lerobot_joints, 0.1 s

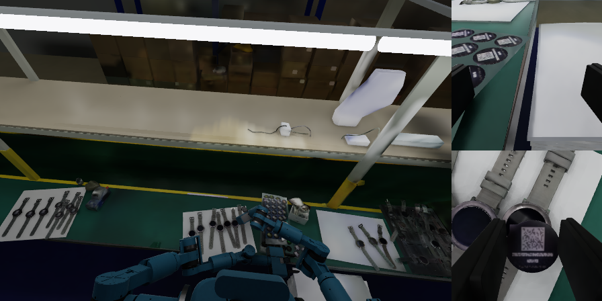R joints 151 -97 16 67 43 -75 -147, 565 -25 61, 33 24 -91, 60 -80 1, 32. L joints -125 -116 -17 37 60 19 98, 345 -317 15, 10 -96 -27, -99 -10 -1, 72. Camera -73 59 1272, 70 5 -71, 9 -100 3
{"right_j1.pos": 151.2, "right_j2.pos": -97.2, "right_j3.pos": 15.6, "right_j4.pos": 67.4, "right_j5.pos": 43.1, "right_j6.pos": -74.9, "right_j7.pos": -146.8, "right_grip.pos": 44, "left_j1.pos": -124.9, "left_j2.pos": -115.7, "left_j3.pos": -16.6, "left_j4.pos": 36.6, "left_j5.pos": 60.4, "left_j6.pos": 19.0, "left_j7.pos": 97.6, "left_grip.pos": 100}

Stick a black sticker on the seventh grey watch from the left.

{"right_j1.pos": 151.2, "right_j2.pos": -97.9, "right_j3.pos": 15.3, "right_j4.pos": 65.8, "right_j5.pos": 43.3, "right_j6.pos": -74.0, "right_j7.pos": -147.2, "right_grip.pos": 29, "left_j1.pos": -125.5, "left_j2.pos": -115.7, "left_j3.pos": -15.1, "left_j4.pos": 36.2, "left_j5.pos": 59.2, "left_j6.pos": 18.7, "left_j7.pos": 97.0, "left_grip.pos": 100}
